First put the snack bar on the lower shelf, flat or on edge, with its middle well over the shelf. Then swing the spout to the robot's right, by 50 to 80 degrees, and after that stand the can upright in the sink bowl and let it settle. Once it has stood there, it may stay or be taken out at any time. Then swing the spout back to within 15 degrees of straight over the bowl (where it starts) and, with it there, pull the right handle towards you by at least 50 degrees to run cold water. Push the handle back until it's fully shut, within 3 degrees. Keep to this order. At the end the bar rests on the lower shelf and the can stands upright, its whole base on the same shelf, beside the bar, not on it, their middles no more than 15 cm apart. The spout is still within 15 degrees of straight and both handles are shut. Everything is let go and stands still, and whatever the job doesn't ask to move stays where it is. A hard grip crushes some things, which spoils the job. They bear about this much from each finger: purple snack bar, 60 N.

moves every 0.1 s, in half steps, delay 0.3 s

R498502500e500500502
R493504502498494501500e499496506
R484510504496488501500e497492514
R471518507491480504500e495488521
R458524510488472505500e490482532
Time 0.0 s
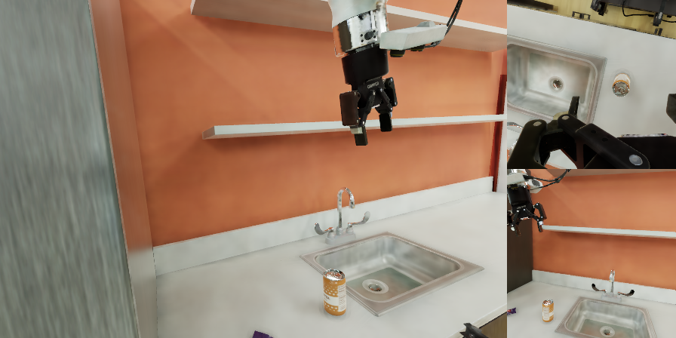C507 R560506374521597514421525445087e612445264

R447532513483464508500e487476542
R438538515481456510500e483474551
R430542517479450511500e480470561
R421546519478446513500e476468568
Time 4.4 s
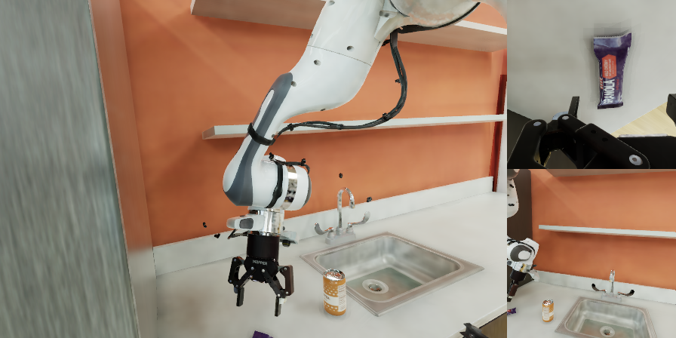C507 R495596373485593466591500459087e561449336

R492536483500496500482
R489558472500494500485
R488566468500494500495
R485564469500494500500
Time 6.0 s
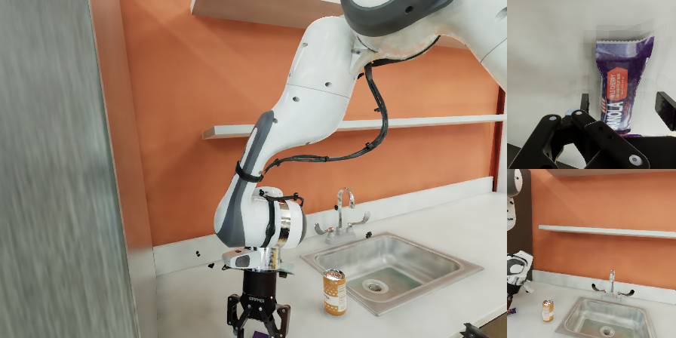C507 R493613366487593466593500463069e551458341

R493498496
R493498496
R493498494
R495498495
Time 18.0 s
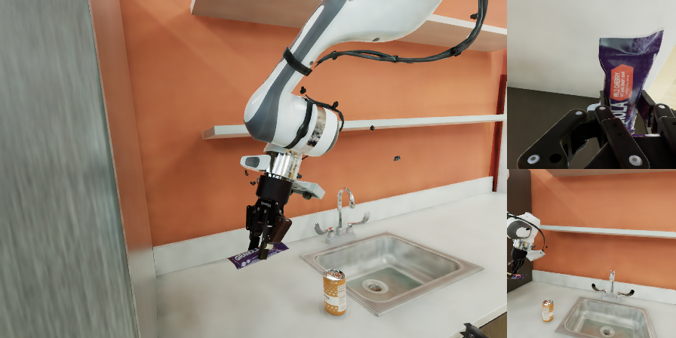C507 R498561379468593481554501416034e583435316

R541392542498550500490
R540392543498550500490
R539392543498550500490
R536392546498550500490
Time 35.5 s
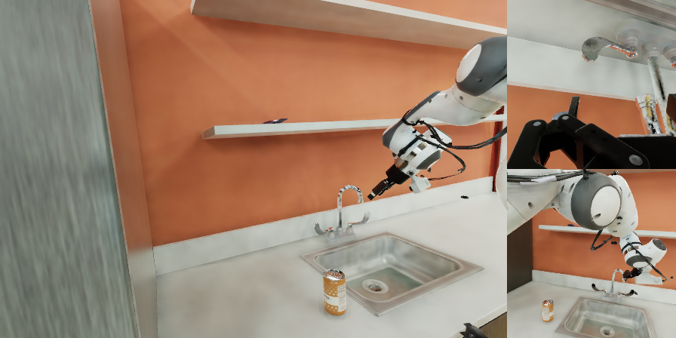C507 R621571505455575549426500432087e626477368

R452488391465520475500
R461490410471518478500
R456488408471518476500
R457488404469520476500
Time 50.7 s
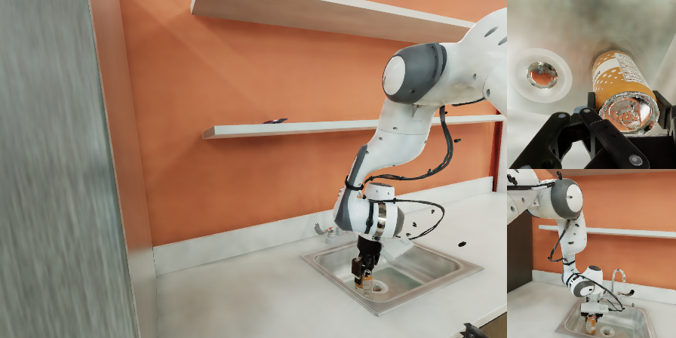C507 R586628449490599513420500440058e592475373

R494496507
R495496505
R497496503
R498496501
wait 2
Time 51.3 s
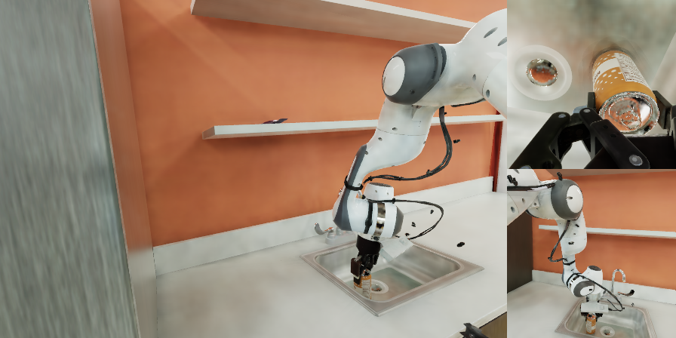C507 R585628450489598514420500440058e592475374

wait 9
R502498499
R502498499500500500529
R502498499500500500529
R502498499500500500529
R503498497498500500522
R503500495498500500513
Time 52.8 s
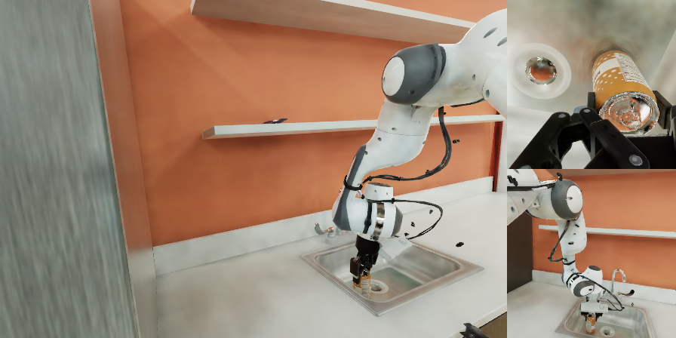C507 R585628450489598514420500440061e592475374

R503500495498500500505
R501502494
R500500494
R499500496
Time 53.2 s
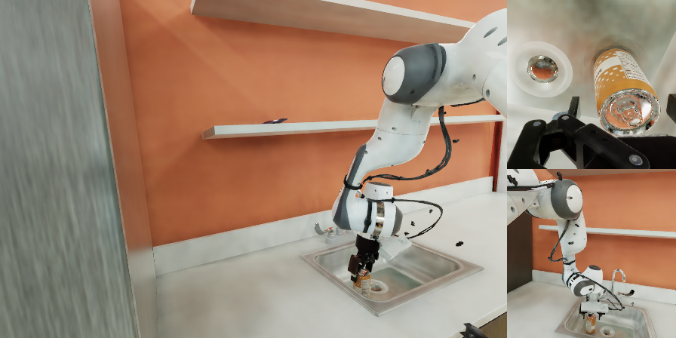C507 R585628451489598514420500440087e592475374

hold
hold
hold
hold
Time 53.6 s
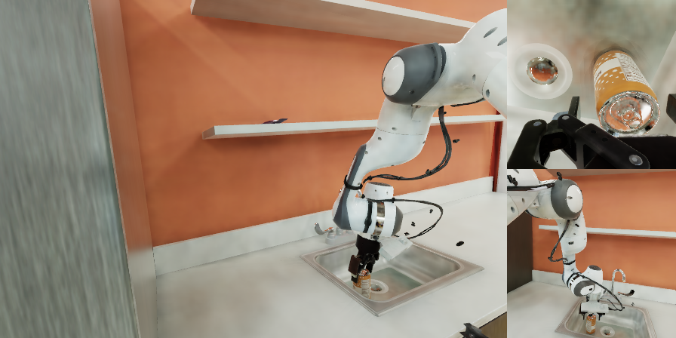C507 R585628450489598514420500440087e592475374

R503472495
R507446489
R513410489
R519384488501500502500
R537372501505500505500
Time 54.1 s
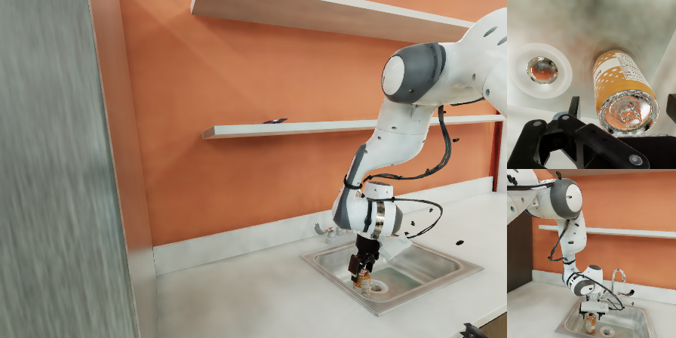C507 R585627450490599514420500440087e592473373

R554370514508498508500
R574378532510496509500
R587388545512494511500
R591396556513494514500
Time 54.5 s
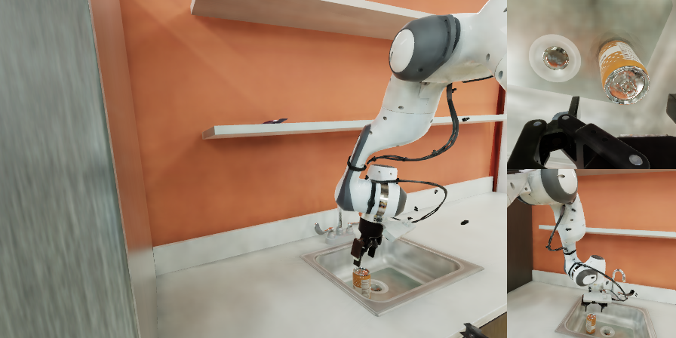C507 R588611452489598515420500440087e593464366

R588398566515494514500
R583402579518494517500
R576404590522494518500
R563410607527492523500
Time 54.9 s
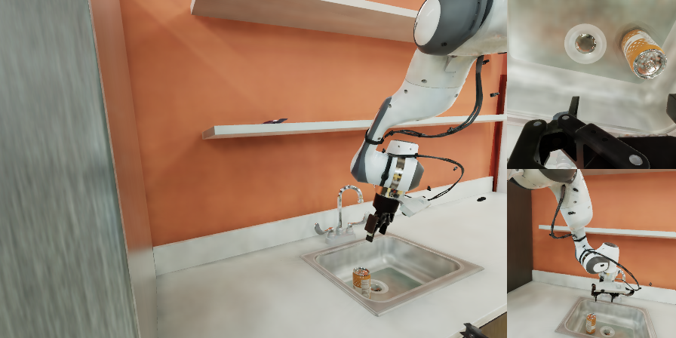C507 R602593458484596520421500438087e600456358

R554416619532492527500
R539434622534492527500
R531454620532494527500
R522474613528496526500
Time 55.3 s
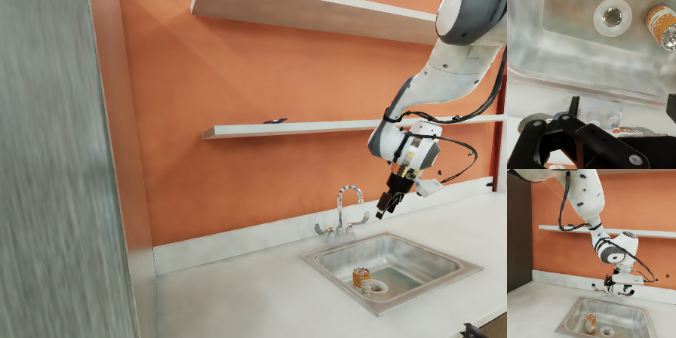C507 R613577469474592530423499436087e608454355

R504496613523496522500
R489510617520498518500
R483518607517498515500
R472532602512500509500
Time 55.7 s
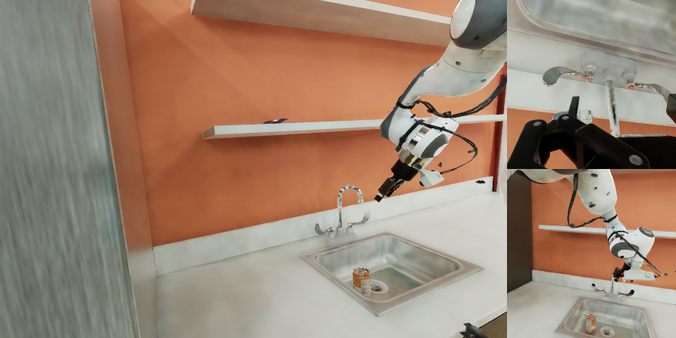C507 R616567483462582542425499434087e614457357

R465540596509502506500
R476538576505502503500
R479536567503504503500
R485534560502508500500
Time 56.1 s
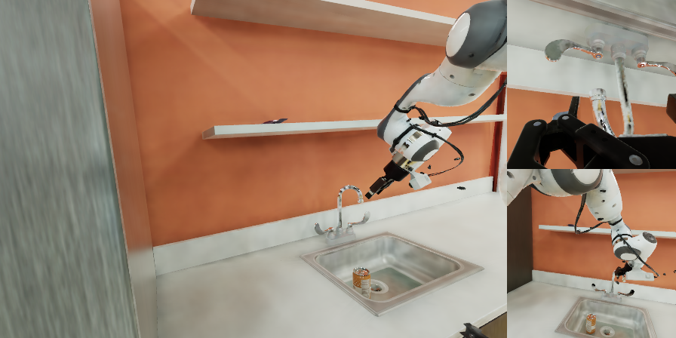C507 R611567495456577546427499432087e617464363

R482530537500512500500
R477528517499518498500
R471524493497524495500
R467518469495528495500
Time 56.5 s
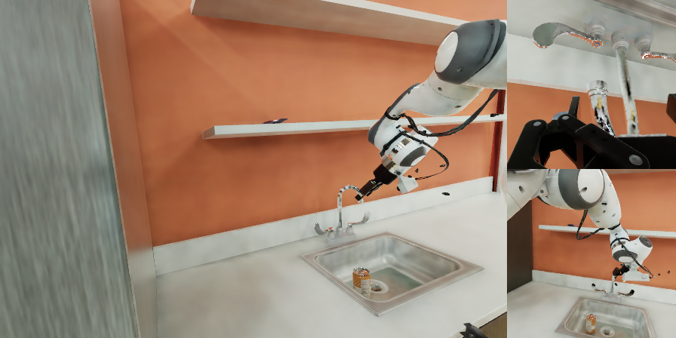C507 R604570501453575547428499430087e615470367

R472514458493530494500
R470510447489530495500
R466510446487530495500
R462510449486532497500
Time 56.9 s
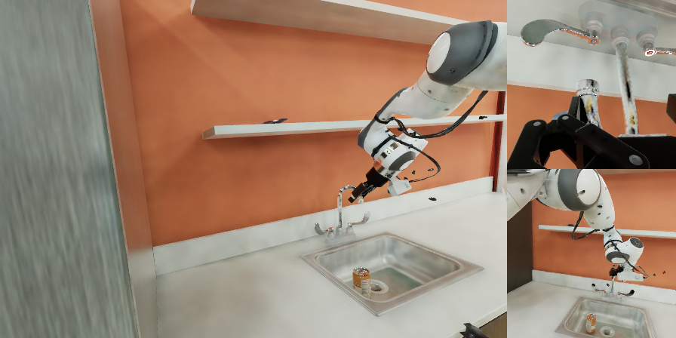C507 R600572502459576551423501437087e611469368

R458510454486532497500
R455508457486532497500
R454510463486530497500
R453510467486530497500
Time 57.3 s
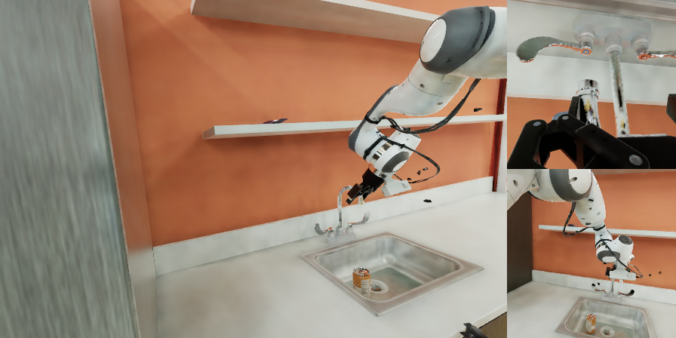C507 R597572497469579553414501448087e605464366

R456510472489528495500
R460510477489528495500
R470510482491526496500
R474510487493524496500
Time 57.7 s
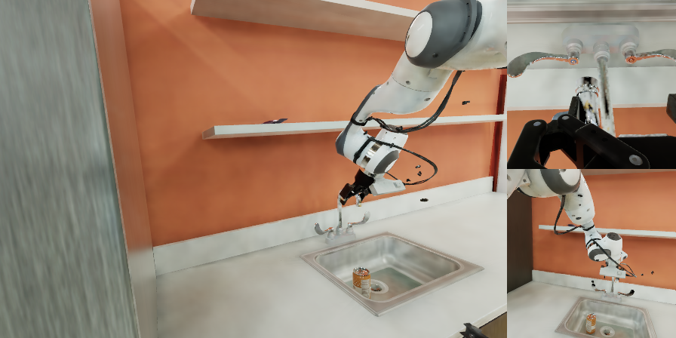C507 R591572493477583552408499461087e597461364

R482510491495520497500
R484510492495518497500
R494508490495516495500
R501506490497514495500
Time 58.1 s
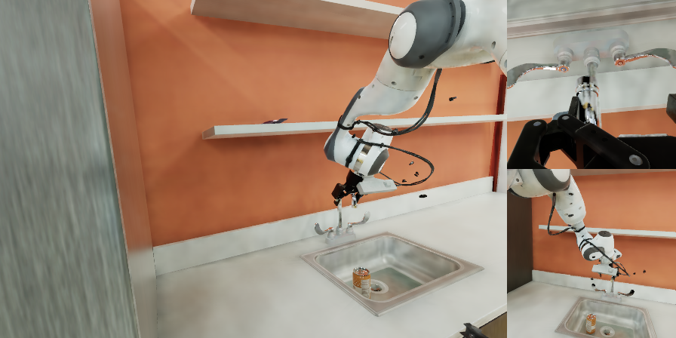C507 R585572490484585550404498472087e588460362

R516502486497510497500
R525500484499506498500
R532498481
R527498484
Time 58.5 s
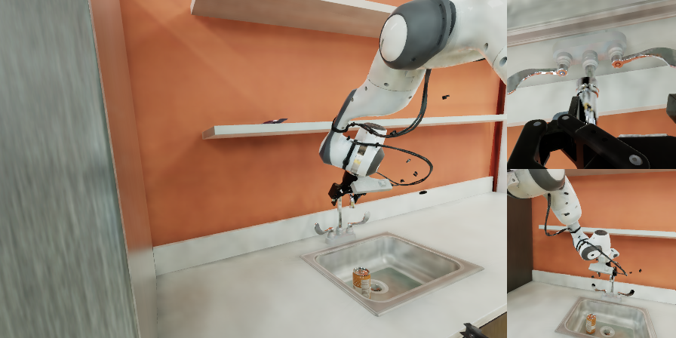C507 R584572490488586549402499478087e584459361

R524498486
R524498488
R524500488
R526500488
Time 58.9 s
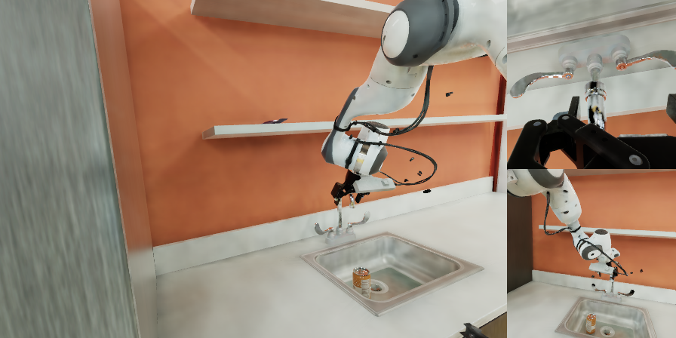C507 R586572488489587549402499480087e584458360

R526498488
R521500491
R514500493
R509502496
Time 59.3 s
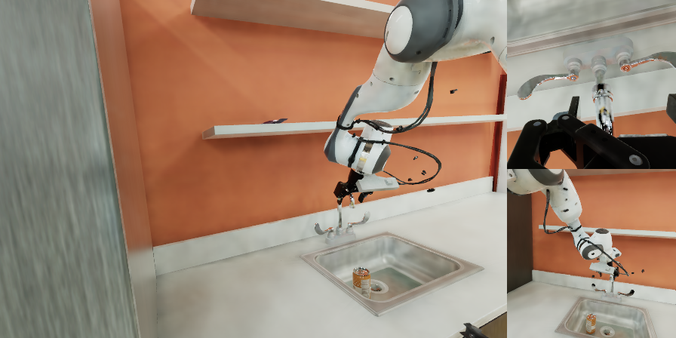C507 R589571486489587549402499481087e585457359

R507504498
R507506498
R507506498
R504504499
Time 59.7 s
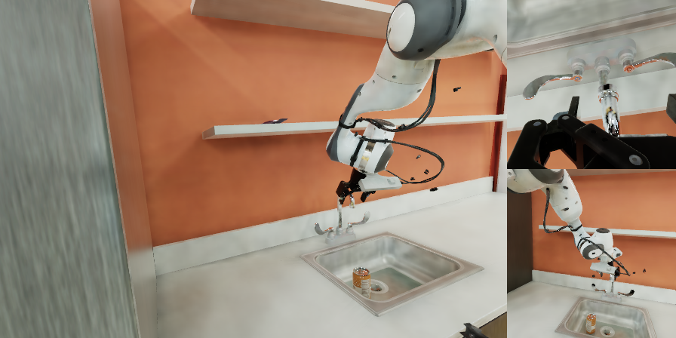C507 R590570486489587549402499481087e586456359

R504502499
hold
hold
hold
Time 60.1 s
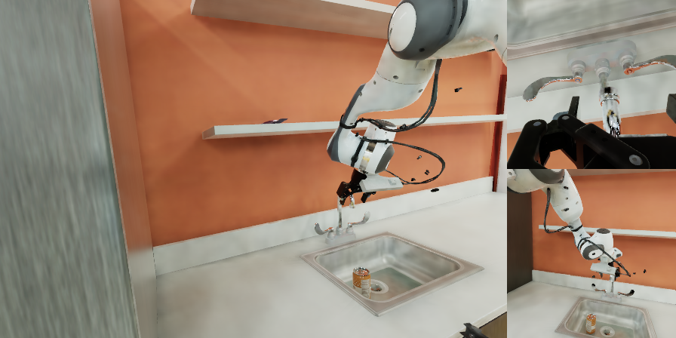C507 R591571485489587548402499480087e587456359

hold
hold
hold
hold
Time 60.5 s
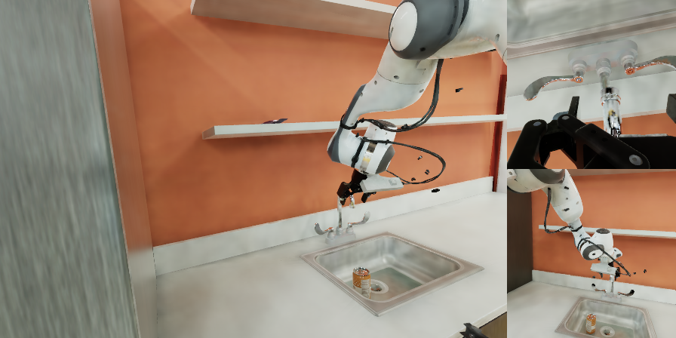C507 R591571485490587549402500480087e587456359

R512488478500498500468
R524476457500498500468
R543474453500484492472
R556472459502474486481
R561482481501464480490
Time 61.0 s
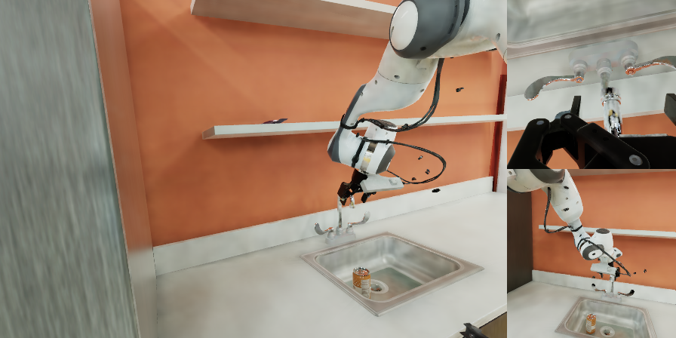C507 R592571485490587549402500480079e588455358

R560494501502458476500
R556504514500454475500
R552510524500452475500
R552510532500452475500
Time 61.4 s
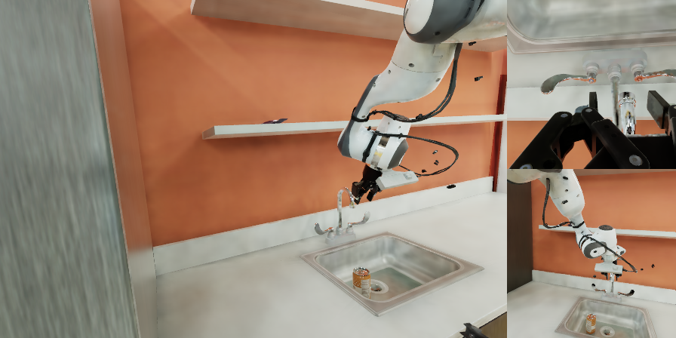C507 R600567480491587549406509468055e592452354

R554514541501452473500
R555518545501452473500
R555522549499452473500
R550526554498452475500
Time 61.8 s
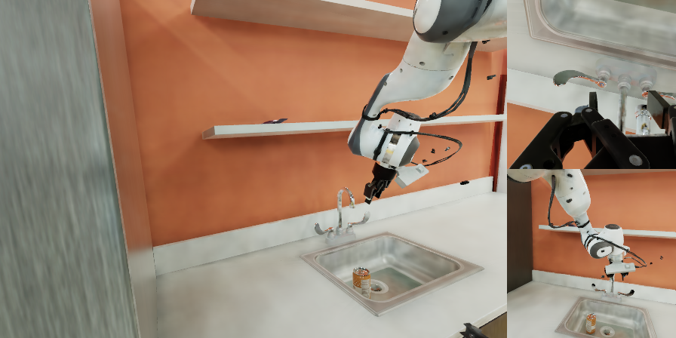C507 R609566481493587548418523447055e596452354

R545528559500452475500
R532536568500452475500
R522542574500452475500
R508550583500452475500
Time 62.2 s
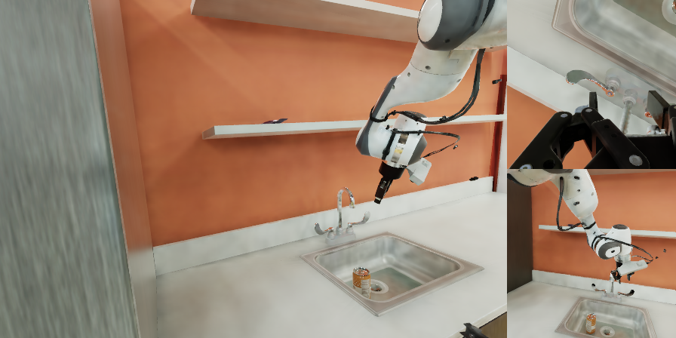C507 R618567484494588547438534429055e600454357

R500554589498452475500
R494558594498452475500
R493560597498452475500
R493562597500454475500
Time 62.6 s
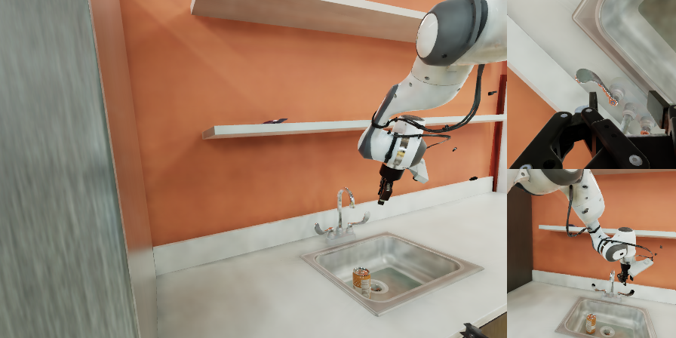C507 R621570492496588547462542417055e602460363

R494564596500456477500
R496574588500468484500
R498584580501480490500
R500582566499488496500
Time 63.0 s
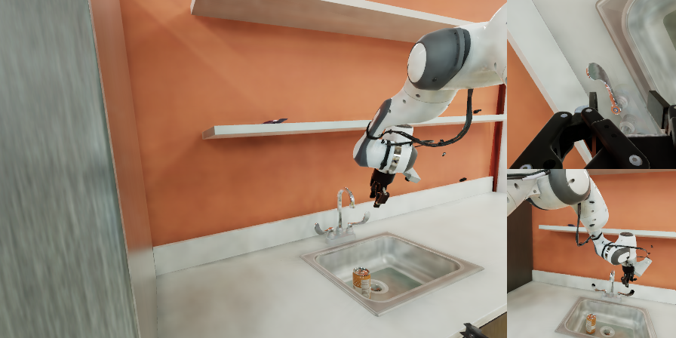C507 R620576502497589545490545411055e603470370

R498578555499494498500
R498566547
R497558543
R496552538
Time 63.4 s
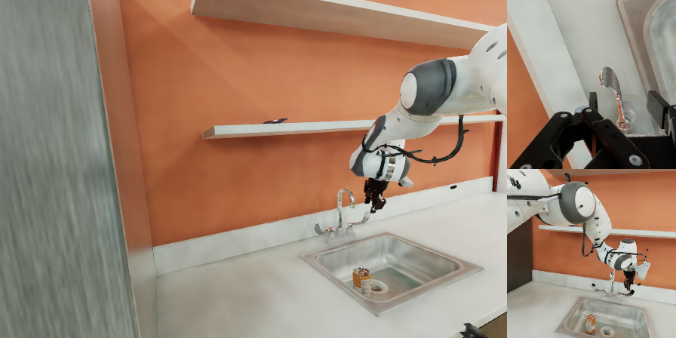C507 R619585510497589545502546411055e603481376

R497552536
R497548518499504506500
R498546501498508510500
R497540481497514514500
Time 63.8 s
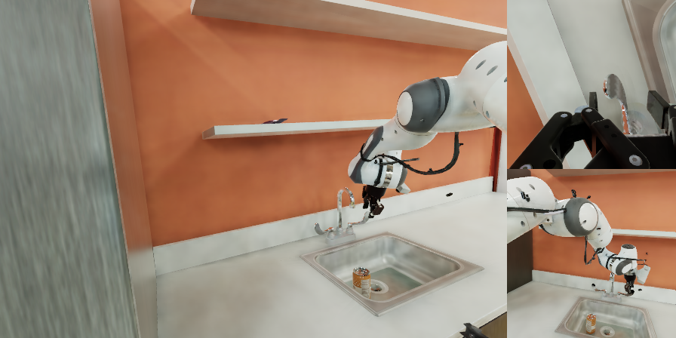C507 R619591514497589546503546411055e604489379

R496532466497520520500
R492524459496526522500
R488520449496528524500
R485514447494528523500
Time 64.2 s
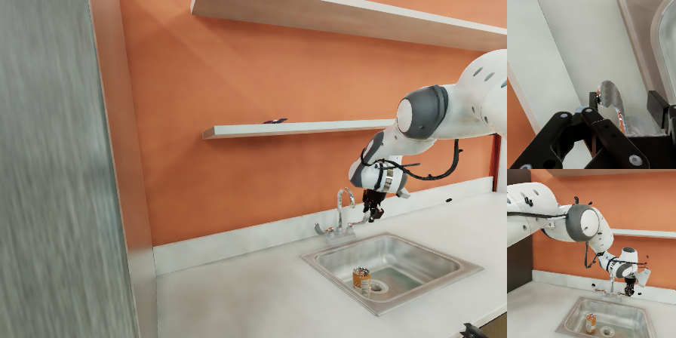C507 R620596514496589545500545411055e604492380

R481512446492528525500
R479510445492528525500
R477510446492528525500
R474510448492528525500
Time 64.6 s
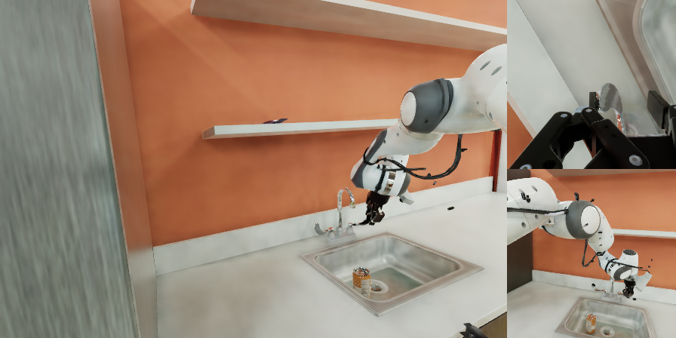C507 R619597510493589546486545412055e606489379

R474510450490528524500
R471510451490528522500
R470508455490528522500
R470508457490530522500
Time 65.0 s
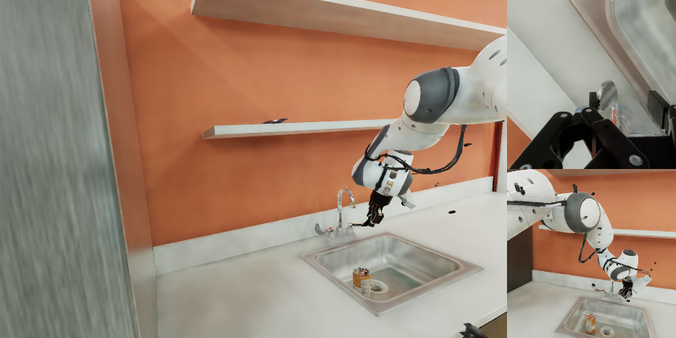C507 R617597505489589545471540413055e606484377

R469508459490528522500
R475508467492522516500
R476508471492520516500
R478508474492520516500
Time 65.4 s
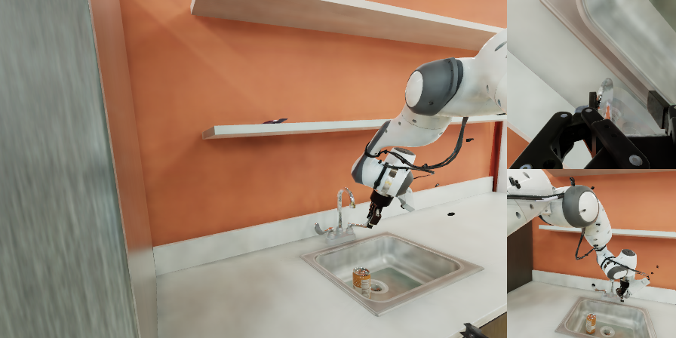C507 R614597500486589544458534416055e606481376

R477510476492522516500
R475510475492522516500
R475510475492522516500
R475508477492520514500
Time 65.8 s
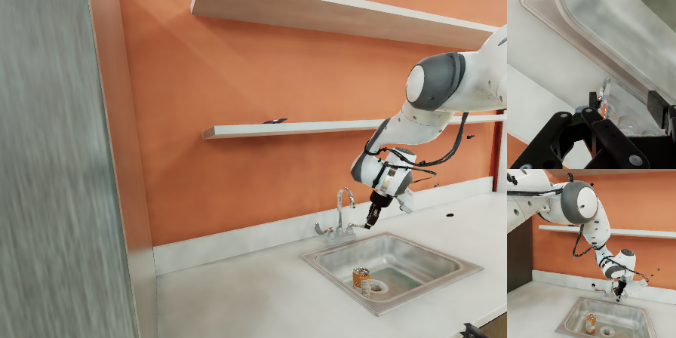C507 R612597498483589543449529419055e606479375

R480508480493514511500
R486508484494510507500
R489508487495508505500
R491508487495508505500
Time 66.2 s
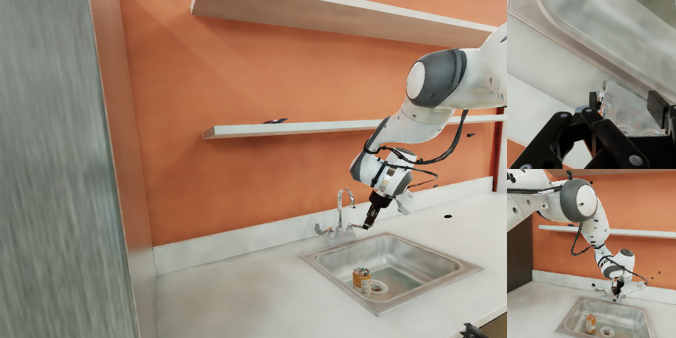C507 R610597496482589542442525423055e605477374

R490508489497506505500
R490510489497506505500
R492508490497504503500
R496506493
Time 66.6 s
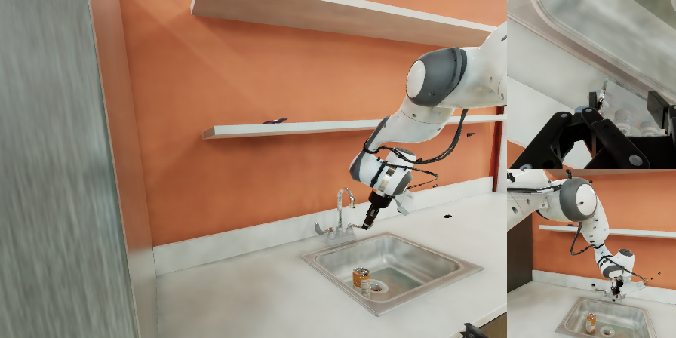C507 R609597495481589542440524423055e605477374

R499504496
hold
hold
hold
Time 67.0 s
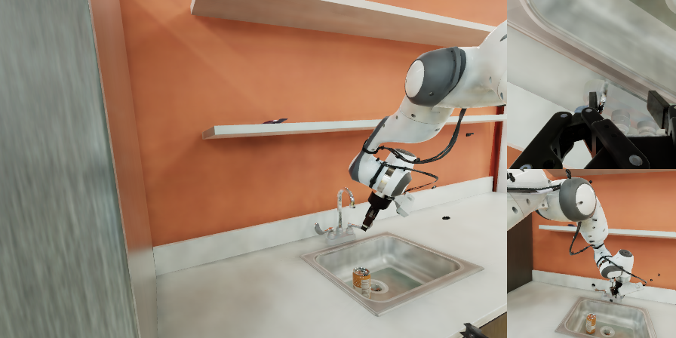C507 R608598494481589542438522424055e605477374

hold
hold
hold
hold
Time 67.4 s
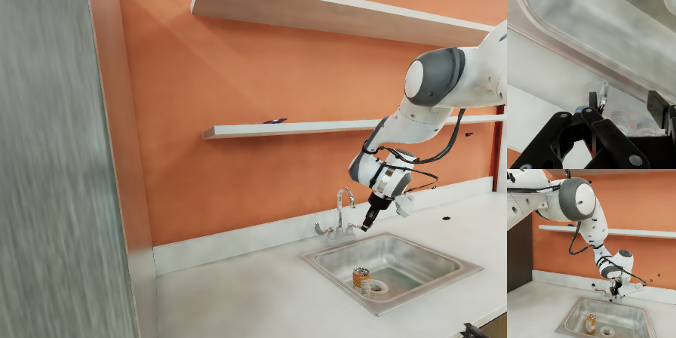C507 R608598494481589541438522425055e604477374

R509496513501492494476
R521494524504486491476
R532494537506476483479
R538496545508468477488
R538502551510466476500
R536510555511464474500
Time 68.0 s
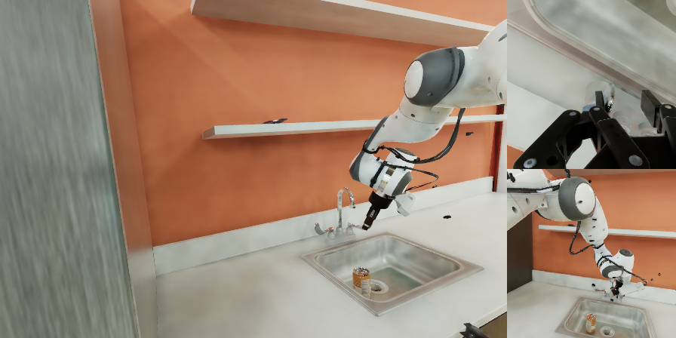C507 R609597495482589541440523423039e604477374

R531518557511464472500
R530522561509462471500
R528520567509462471500
R525520571509462471500
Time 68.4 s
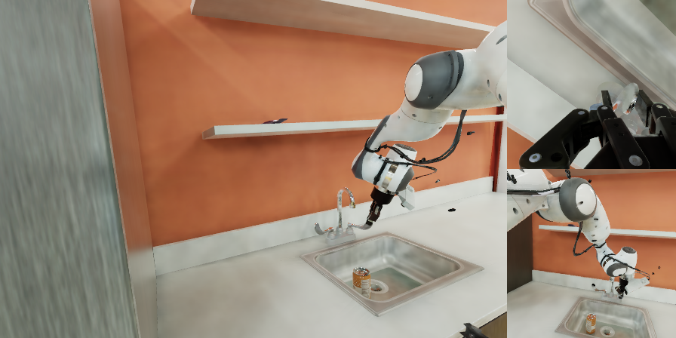C507 R614595499485590542454531417031e605478375

R521518571509464471500
R517518570509466471500
R512518565508472475500
R507518560507476479500
